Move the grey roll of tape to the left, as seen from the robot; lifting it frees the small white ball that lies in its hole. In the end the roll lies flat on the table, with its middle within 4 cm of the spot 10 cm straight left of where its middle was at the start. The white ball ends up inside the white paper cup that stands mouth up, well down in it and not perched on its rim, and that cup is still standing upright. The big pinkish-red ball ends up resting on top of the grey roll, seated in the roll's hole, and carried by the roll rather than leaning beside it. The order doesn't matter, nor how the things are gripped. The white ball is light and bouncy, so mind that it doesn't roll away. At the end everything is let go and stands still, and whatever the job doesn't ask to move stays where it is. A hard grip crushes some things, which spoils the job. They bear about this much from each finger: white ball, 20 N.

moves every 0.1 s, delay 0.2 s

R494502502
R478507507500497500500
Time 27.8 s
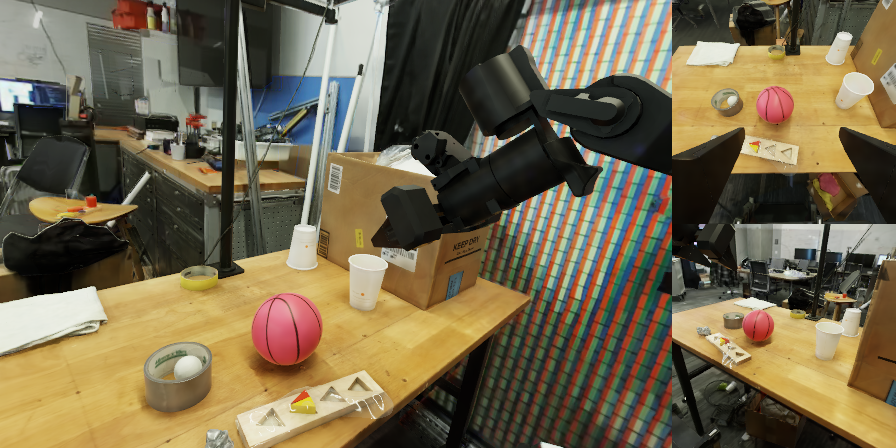C517 R521536364449566555573500568086

R455516511499493500500
R434526514499490499500
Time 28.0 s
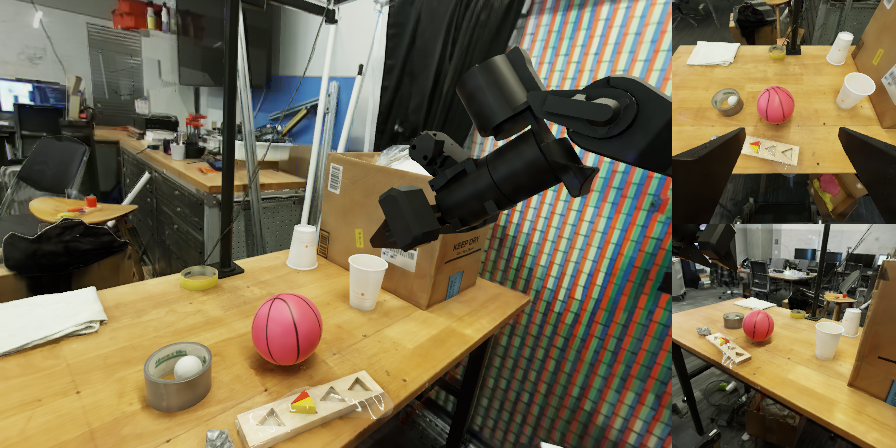C517 R519537364448566555573500569086

R418536511499487499500
R409546503499486500500
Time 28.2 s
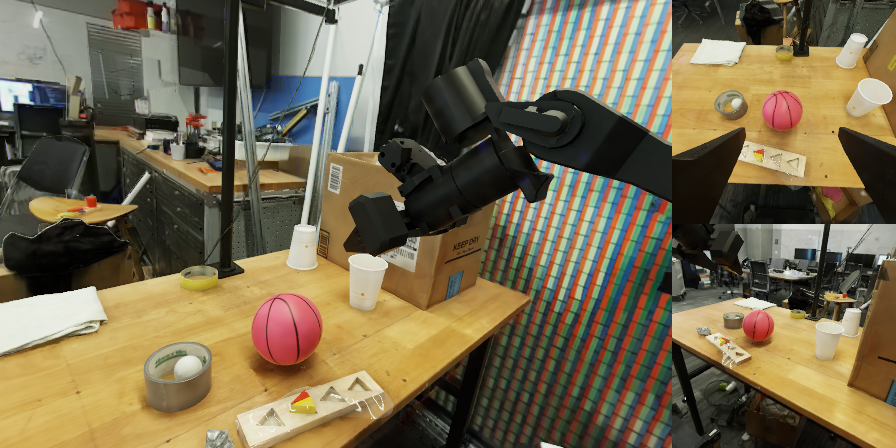C517 R505542368445567550567500574086

R406554494499486500500
R409560484499486499500
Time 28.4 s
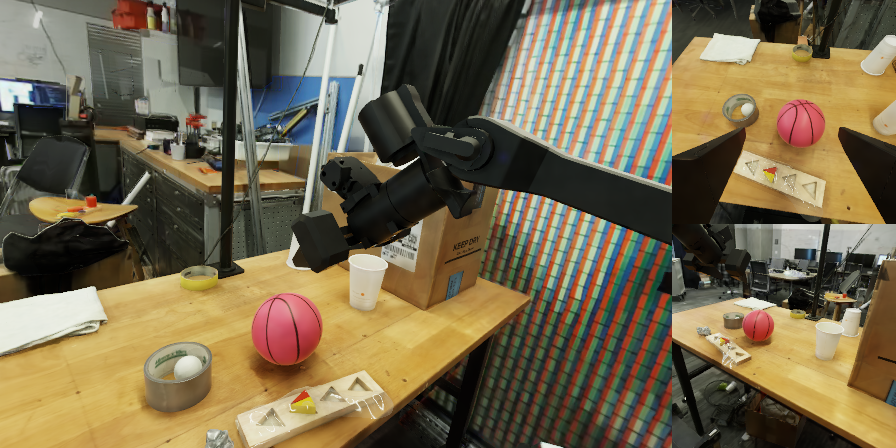C517 R486552369441568544560501580086

R418561477499487499500
R432556474499489499500
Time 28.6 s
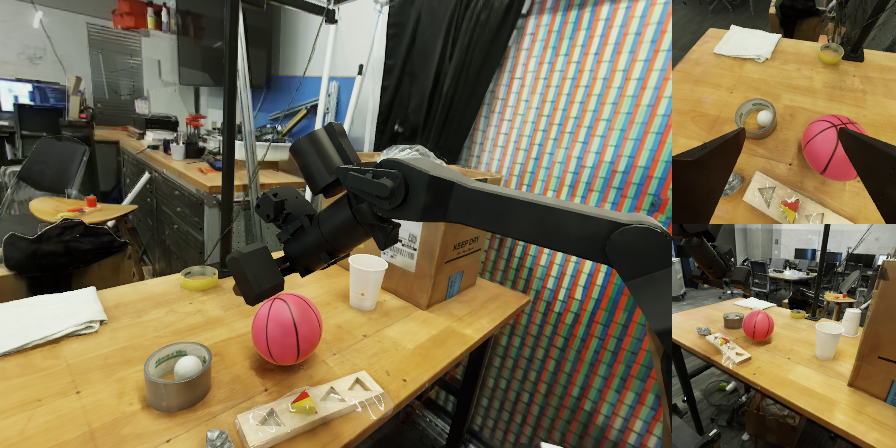C517 R467565365438569537552501586086

R451544477499492500500
R471527485499495500500
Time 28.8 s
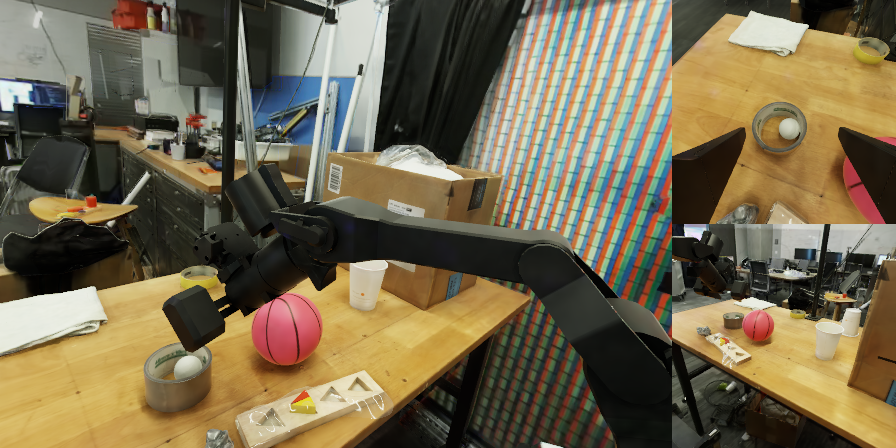C517 R456574361436570532546501589086

R489510494
R498501499
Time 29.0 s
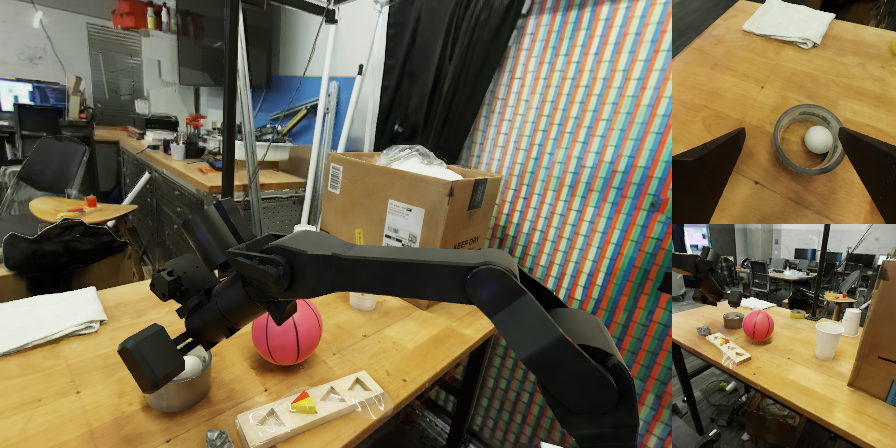C517 R446584356435570528540501592086

hold
hold
